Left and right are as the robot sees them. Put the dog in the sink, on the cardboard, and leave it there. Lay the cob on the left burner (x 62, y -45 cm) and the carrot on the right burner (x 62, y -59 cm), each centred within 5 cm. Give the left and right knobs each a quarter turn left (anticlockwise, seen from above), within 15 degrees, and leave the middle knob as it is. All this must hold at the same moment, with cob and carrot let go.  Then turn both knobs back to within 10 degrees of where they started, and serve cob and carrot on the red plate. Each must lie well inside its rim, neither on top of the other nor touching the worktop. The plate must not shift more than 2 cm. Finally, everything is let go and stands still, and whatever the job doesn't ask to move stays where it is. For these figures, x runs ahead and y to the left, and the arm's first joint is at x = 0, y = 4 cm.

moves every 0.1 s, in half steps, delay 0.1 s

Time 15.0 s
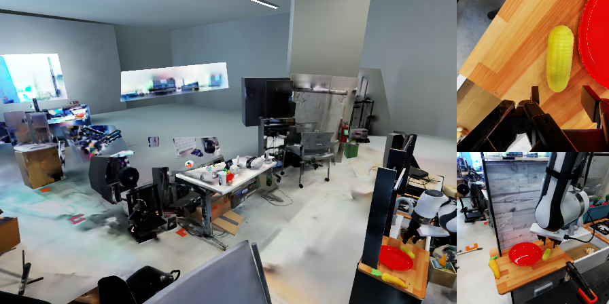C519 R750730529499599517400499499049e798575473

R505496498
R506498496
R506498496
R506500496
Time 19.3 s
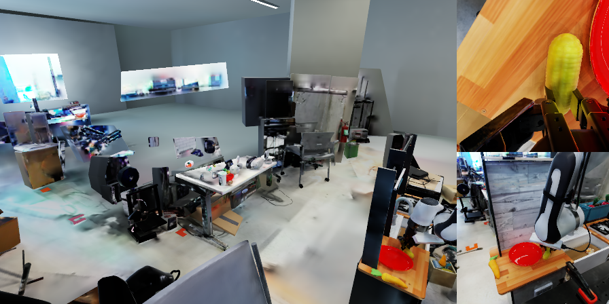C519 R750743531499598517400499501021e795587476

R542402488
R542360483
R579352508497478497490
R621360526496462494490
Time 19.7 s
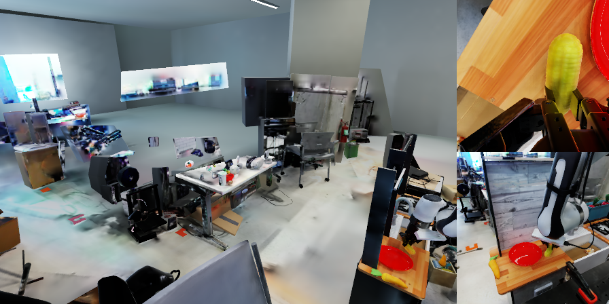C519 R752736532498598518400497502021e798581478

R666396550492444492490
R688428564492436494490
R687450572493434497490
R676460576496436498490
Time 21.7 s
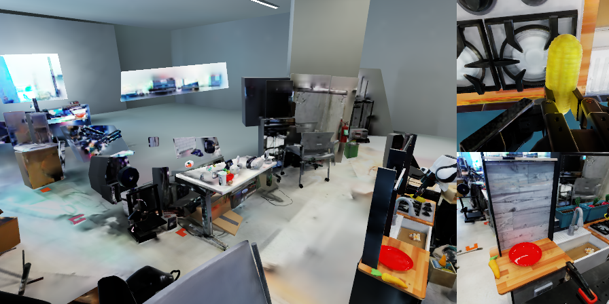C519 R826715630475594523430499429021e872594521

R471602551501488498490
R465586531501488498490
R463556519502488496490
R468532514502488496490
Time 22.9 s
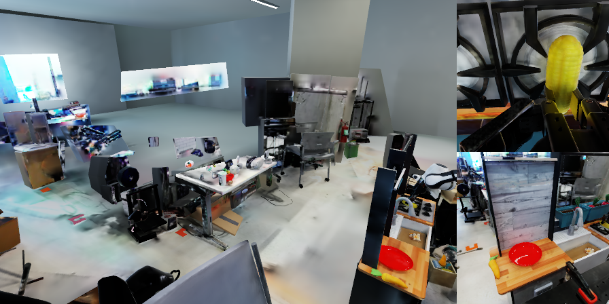C519 R824733639473594522433498426021e865622521

hold
R506500501
R511500500
R509500500
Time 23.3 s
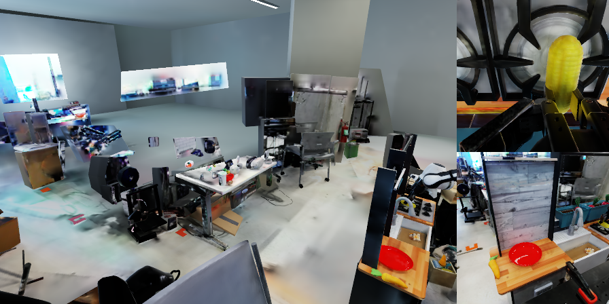C519 R822733639474594522435500424021e863622521

R503500499
R501498498
hold
R499498497499502502529
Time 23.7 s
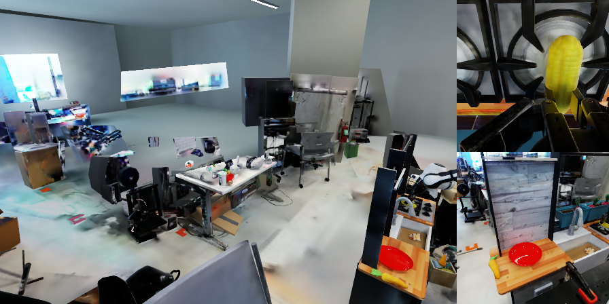C519 R823733639475594522435500424021e863622521

R499498497499502502529
R499498497499502502529
R499498497499500502520
R499498497499500502510
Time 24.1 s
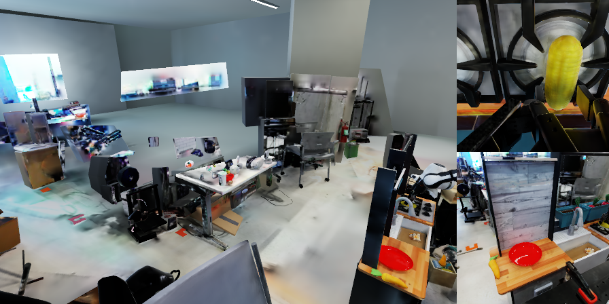C519 R823733639474594522435500424040e863622521

hold
R497498497
R497500497
R497500497
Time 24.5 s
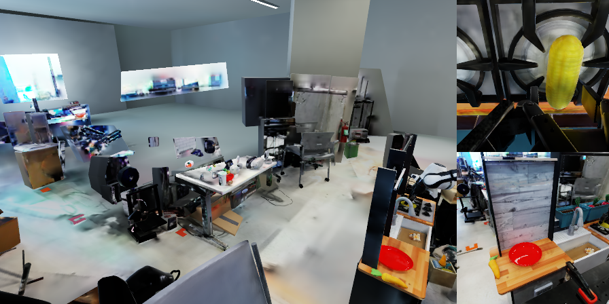C519 R823733639474594522434499424050e863622521

hold
hold
hold
R506466496
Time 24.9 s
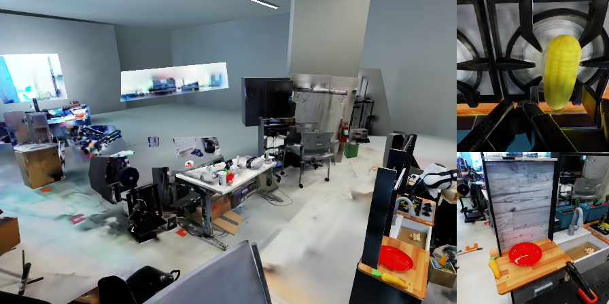C519 R823733639474594522434499424050e864621521

R510434491
R508398462
R508408462
R506396426
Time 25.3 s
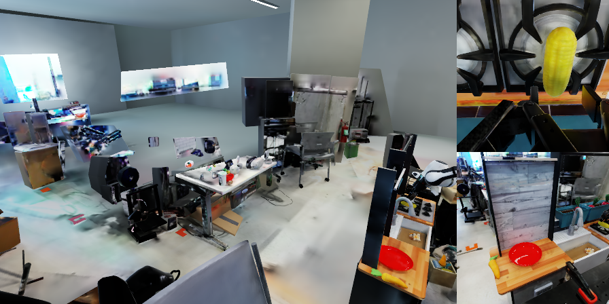C519 R823726638473594522435499424050e866613522

R492424379498502495500
R478448334498500495500
R469470299497500492500
R468490272495498491500
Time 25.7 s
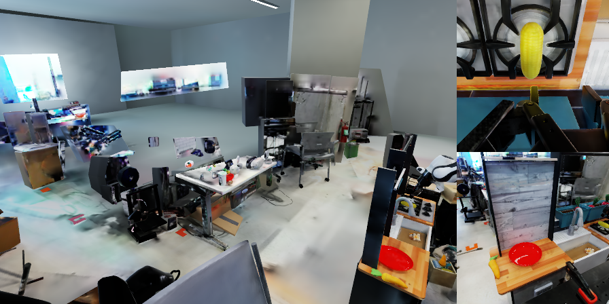C519 R820714628472593523436499423050e871593521

R469500260492498492500
R469494269495500491500
R466480291499500493500
R456470309501500492500
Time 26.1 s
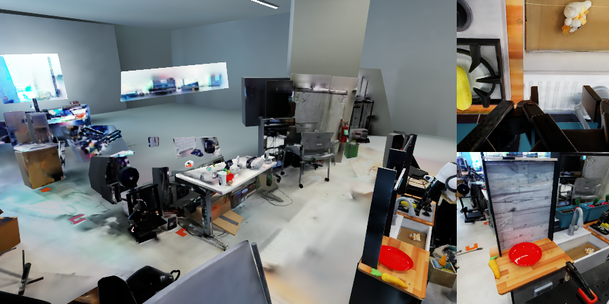C519 R813717595473595517439497421050e869576516

R439464323503500493505
R424464332505500493505
R405466348504500495500
R389470358
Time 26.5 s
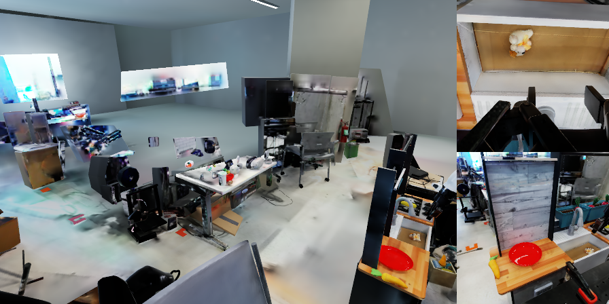C519 R804717567475596515441497419055e856565509

R377474372505502498500
R368478382505502498500
R359482389504500500500
R354486393
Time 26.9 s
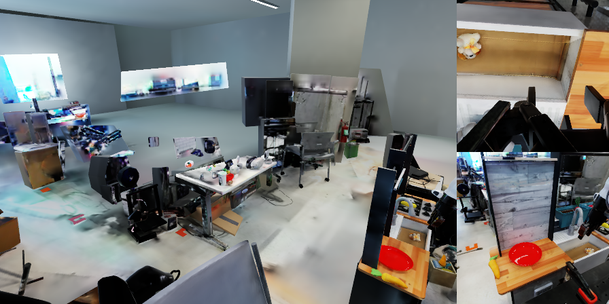C519 R786716544478597513442498418055e836560500

R350490398506500502500
R351494401506500501500
R347496401
R339498404504500502500
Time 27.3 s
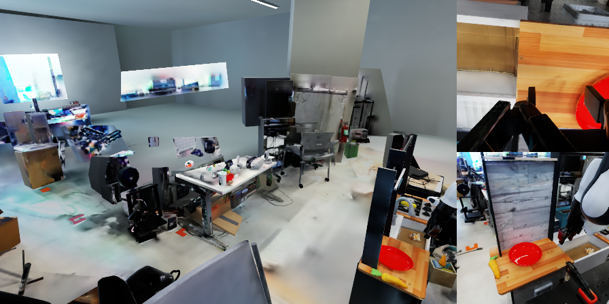C519 R767716524479597512444498417055e819559487

R334502404504500502505
R332510405502500501505
R332518405503500499500
R329526402503498499500
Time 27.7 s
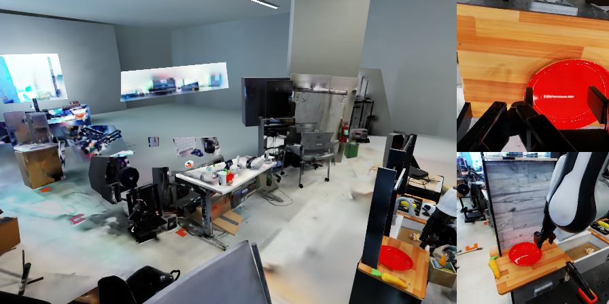C519 R749715508479597512446499416060e808559473

R330538400
R329548396
R336560396
R341570394
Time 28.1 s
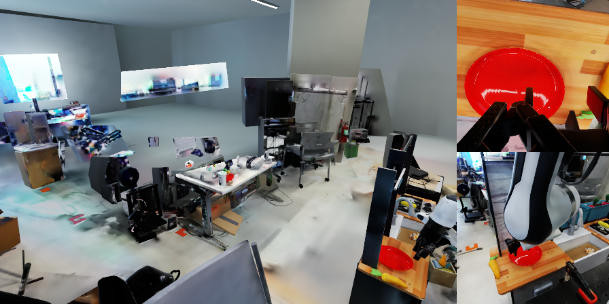C519 R726719488480597511447499415060e798566458

R360568411
R377564427
R408548460
R434530487
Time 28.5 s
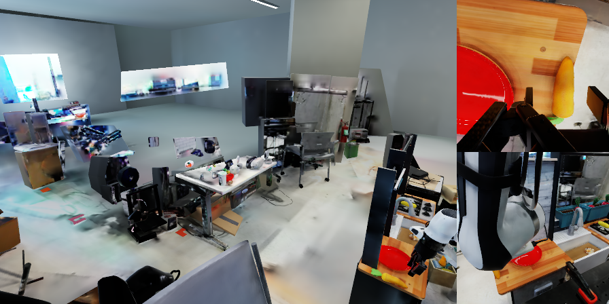C519 R713726474481597511447499415060e791575448

R452516501
R461508505
R464504502
R467504496
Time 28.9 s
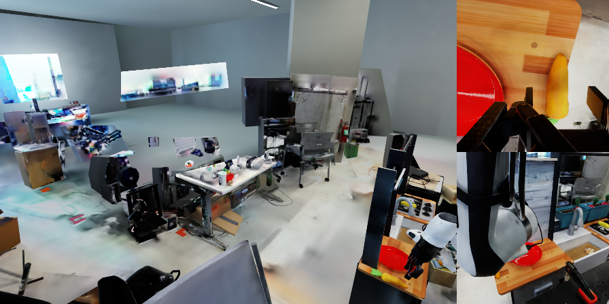C519 R708729473480597512447500415060e789580446

R469504495
R478504495
R486502496
R494502499
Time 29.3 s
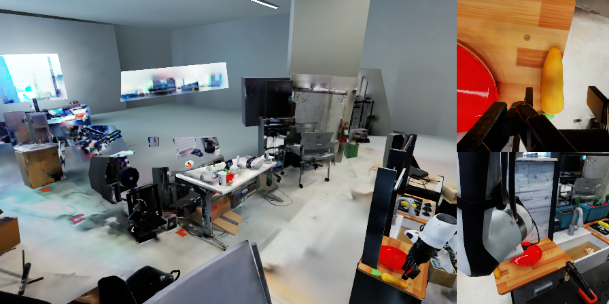C519 R705729473480597513446500416060e788582445

hold
R503498503
R503496503
R504496502
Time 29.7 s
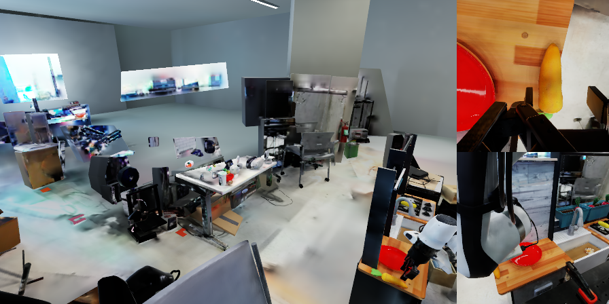C519 R704730473479597513446500416060e788583445

R504496500
R503496499
R503496499
R503496499
R503496497
R503498497
R503498497
R503498499
R503498499
R503498499
R503498499
R498518506
R493540512498502499500
R489560515
R479578517
R474580515
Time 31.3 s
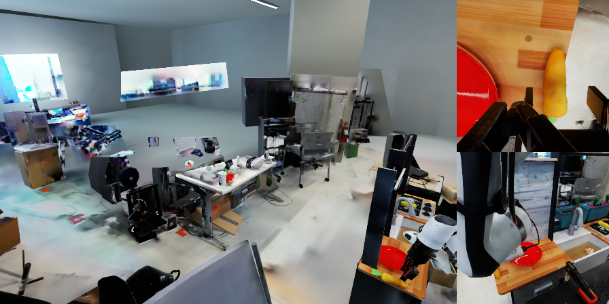C519 R705733474481597513445500416060e788585446

R470574513
R472560510
R473546508
R476532505
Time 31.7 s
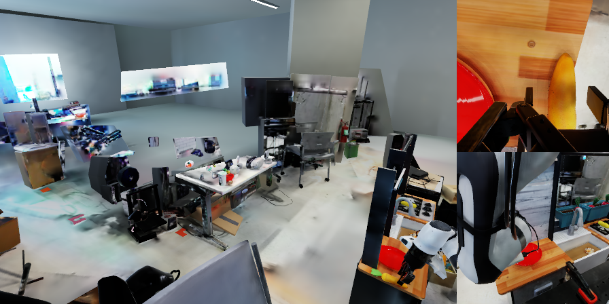C519 R704740475481597513445500417060e786592447

R477524503
R481520503
R483520504
R486520503499500502460
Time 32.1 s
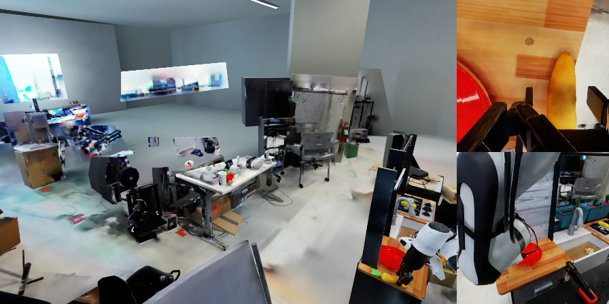C519 R703742475480597513445500416060e786594448

R486520503499500502460
R488518503499500502460
R490512502500500500460
R495506502500500500464
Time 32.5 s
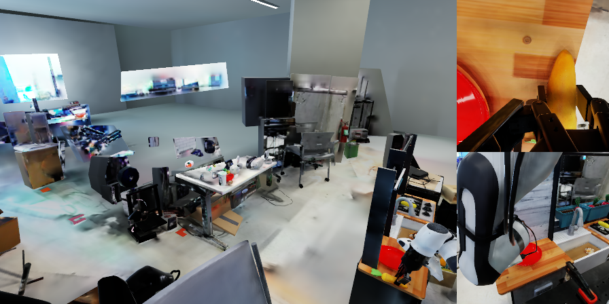C519 R702743476480597512445499417031e785596448

R498502499500500500474
R501500498500500500478
R503500499500500500478
R503500499500500500478
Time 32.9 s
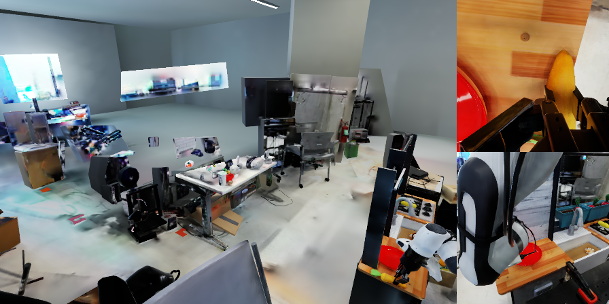C519 R701744476480597512445499417021e785597448

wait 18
R510472491
R520448485
R540408467
R557374455
R591366481500504500490
R623370514499510497490
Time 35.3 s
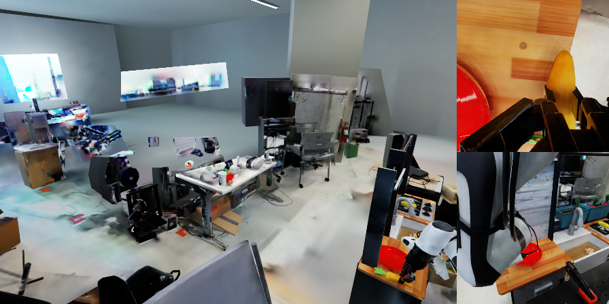C519 R705737472479597512446499416021e787589447

R647406568498518495490
R654438608496522494490
R652462631493524495490
R643476638493522497490
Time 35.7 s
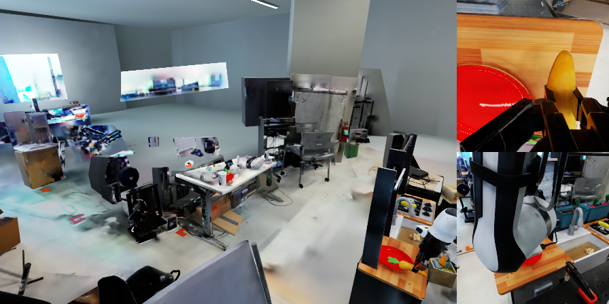C519 R723726480484598512439500421021e793573450

R634480634493522497490
R627478629494520498490
R620478626494520498490
R616476624494518499490
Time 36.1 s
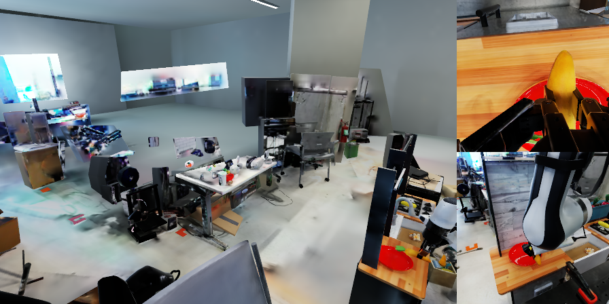C519 R743727499489599511430500429021e798569465

R615478626494518499490
R617478631494520499490
R618480634494520498490
R619482632493520497490
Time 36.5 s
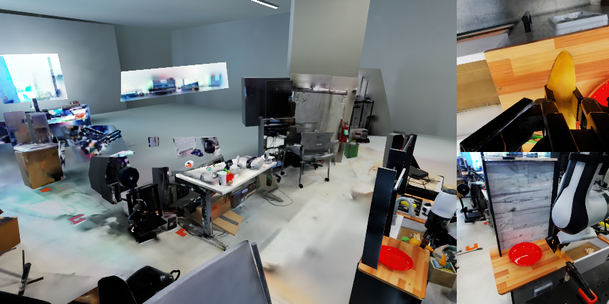C519 R764727521492599509421499438021e808566481

R618484630493520495490
R616484631492520494490
R611484637498512499490
R606484644503504503490
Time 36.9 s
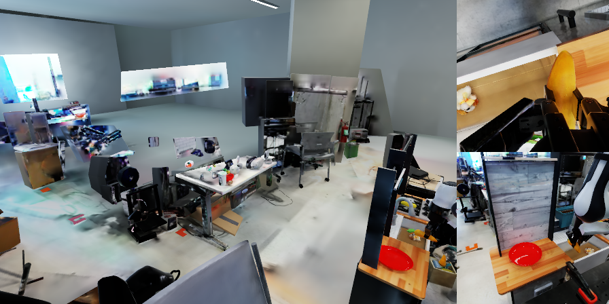C519 R785727540496600507415500448021e819566493

R606486648507498505490
R606488653510496507490
R599490658512496507490
R592490666516498509490
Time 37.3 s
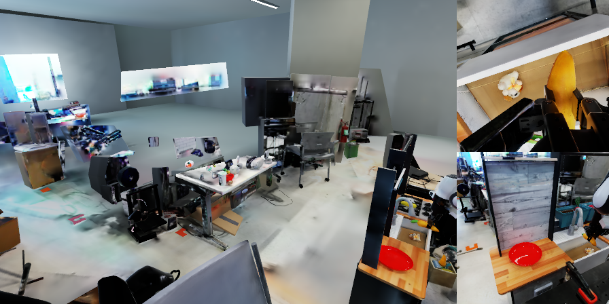C519 R803725560494599510414500449021e833566503

R584490674521508511490
R579490680526516511490
R575488683530522511490
R572488686530526511490
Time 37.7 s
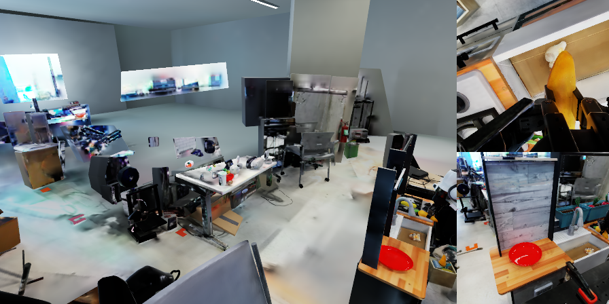C519 R818722582491598519411501455021e845569510

R573486689532528512490
R576484692532530512490
R577484695532532512490
R576484696532534512490
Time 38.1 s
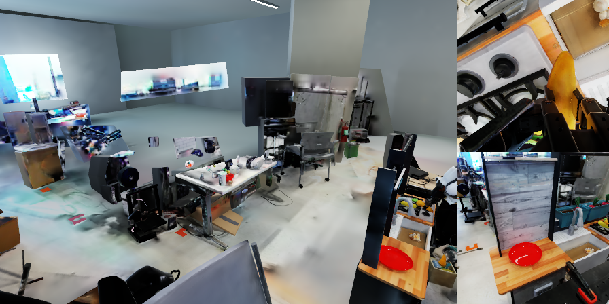C519 R831719606490594534406503466021e852576515

R576484696534534512490
R577484699535534511490
R573506693533532510490
R569528689531530509490
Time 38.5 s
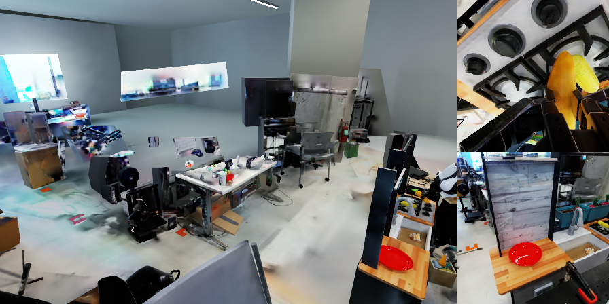C519 R843716630493588548402502482021e857587519

R545562657523520508490
R525590624515512505490
R508588593510506502490
R499574572510504502490
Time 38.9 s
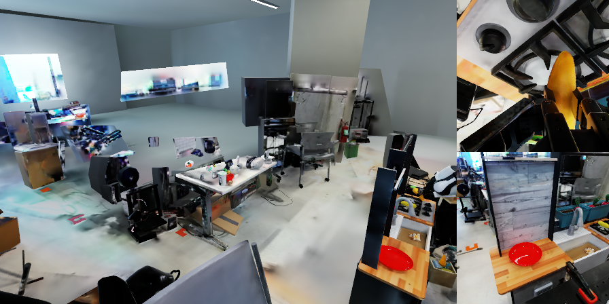C519 R851723647495583555400500491021e860606522

R496548559508504501490
R496528550508504501490
R498508540506504501490
R496498533
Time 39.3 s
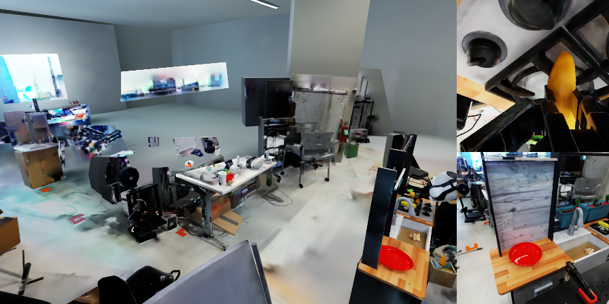C519 R851733652495582557400500492021e860623521

R496494524
R496494520
R495494515
R496496514
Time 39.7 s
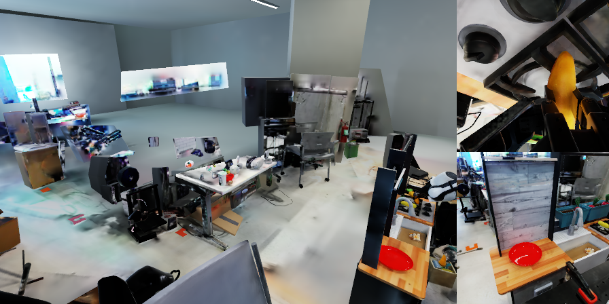C519 R851733654495582558400500492021e860627520

R496494514
R496492514
R498492510
R499494506
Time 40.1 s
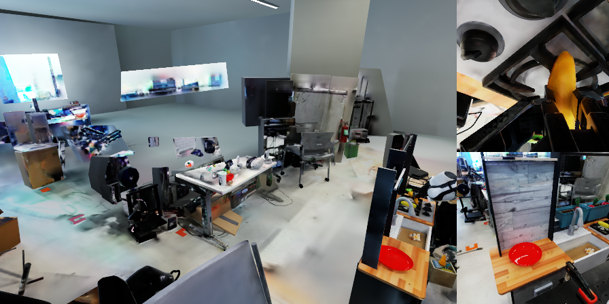C519 R850733655496581558400500493021e859629519

R501496503
R502496501
hold
hold
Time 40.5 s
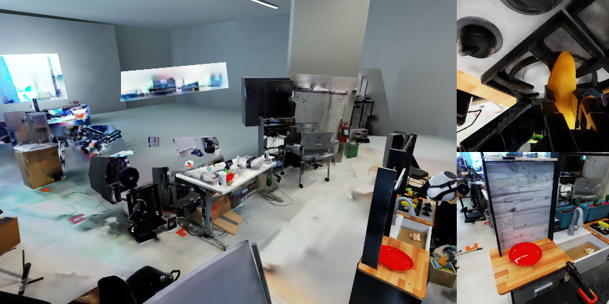C519 R850732656496581559400500493021e859630519

hold
R503498499499500502533
R503498499499500502533
R503498499500500500533
R501498498500498500523
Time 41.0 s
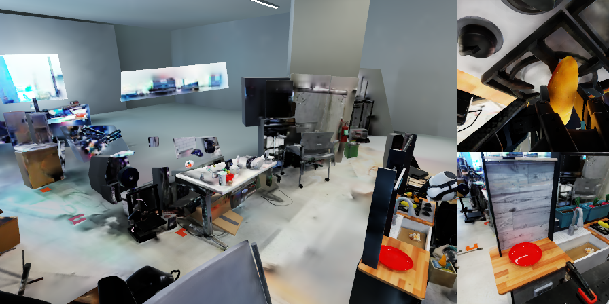C519 R850732656496581559400500493035e859630519

R501498498500498500514
R501498498500498500505
hold
hold
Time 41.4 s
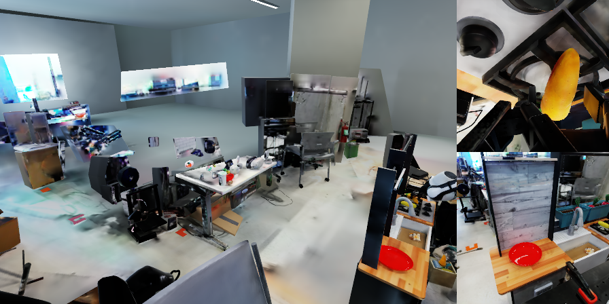C519 R851732656496581559400500493054e859630519

hold
hold
hold
hold
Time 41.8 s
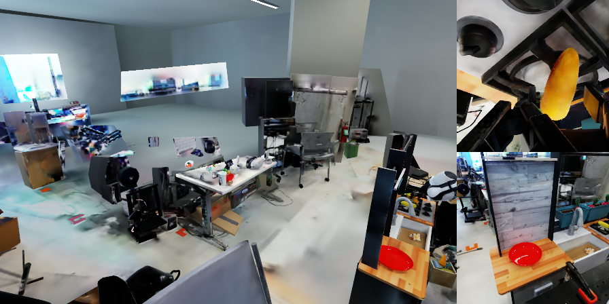C519 R850732656495581558400499493054e860630519

hold
R502472490
R502444481
R499418447491502500500
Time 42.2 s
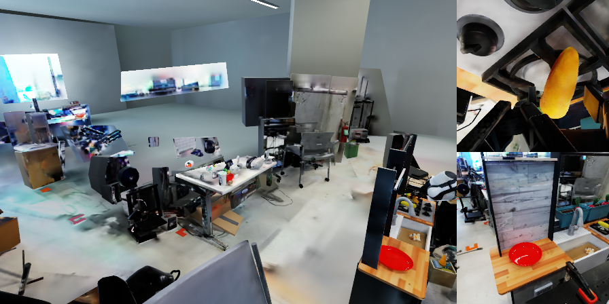C519 R850731656495580559400500492054e859626520

R495402411480504500500
R489444364452508499500
R483506314425514498500
R483570277407518499500
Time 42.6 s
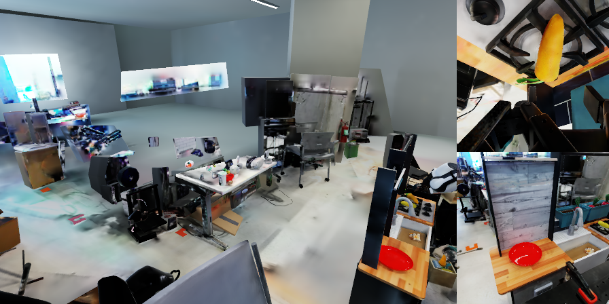C519 R849717654495581558400499492054e859608522

R487578289408524497500
R493560336424522495500
R498544379439522495500
R503522434462518497500
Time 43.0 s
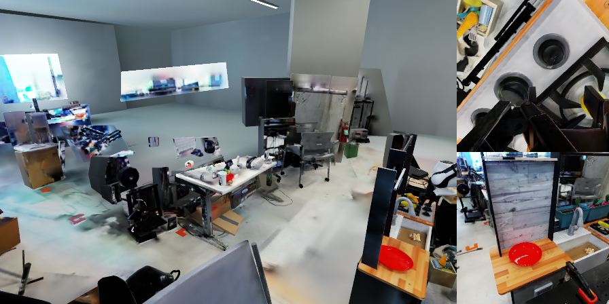C519 R844729621498599512400498498054e855594521

R506510472482514497500
R506502501493512497500
R504498511497512497500
R504498511497512497500
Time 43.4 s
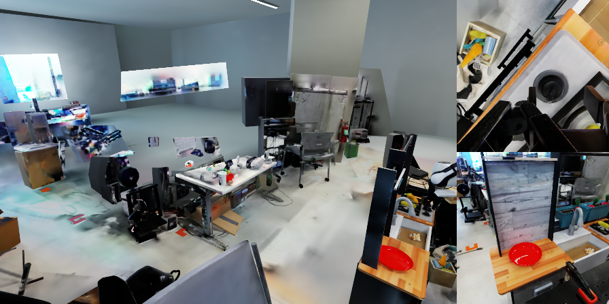C519 R844731613498600501400498500054e855594520

R503498512497510497500
R501498513499508497500
R499500513
R500506511
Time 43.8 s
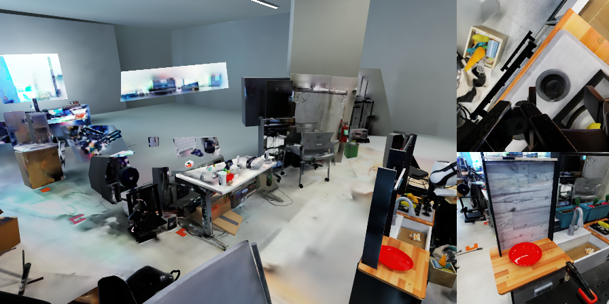C519 R845730614500600499400500504054e854594520

R501510507
R503512503
R501510503
R499506502
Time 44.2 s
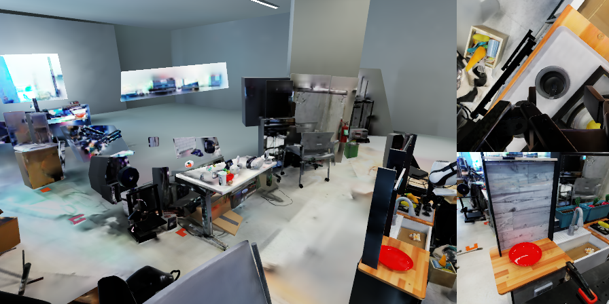C519 R845730615500600499400500505054e853595520

hold
hold
hold
hold
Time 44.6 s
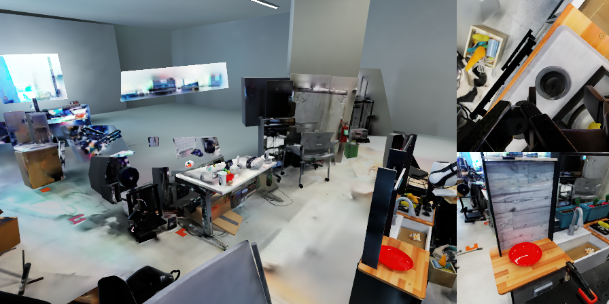C519 R845731615500600500400500505054e853596521

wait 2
R501516503
R503532508
R505546509
R504558511
R505554509
